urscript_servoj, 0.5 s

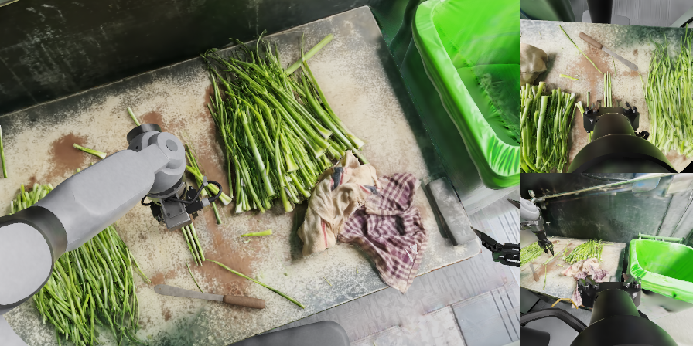R joints -131 53 109 123 51 -34 -52, 297 -436 196, 75 33 -57, 39 -92 -2, 88. L joints 118 74 -61 -94 -18 -28 42, 446 115 32, -9 -1 -100, -19 98 1, 41. Camera 136 20 1163, 32 -7 -95, -21 -98 0
servoj([-2.2943, 0.9198, 1.9110, 2.1534, 0.8868, -0.5934, -0.9115]) # right
rq_move(0) # right
servoj([2.0509, 1.2911, -1.0678, -1.6460, -0.3171, -0.4969, 0.7370]) # left
rq_move(135) # left

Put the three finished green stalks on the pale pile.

servoj([2.0975, 1.2555, -1.1149, -1.6487, -0.2826, -0.4703, 0.7669]) # left
rq_move(139) # left
